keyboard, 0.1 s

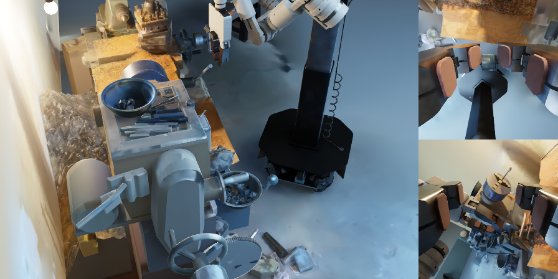R 17 1222 2212, -58 -8 -81, -41 89 21, 101. L 48 1336 2024, 0 100 1, -39 0 92, 27. Base. Head 10 62. Camera 2258, 0 67 74, 100 0 0

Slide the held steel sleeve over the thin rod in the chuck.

L> x1 B 1 2 0.5
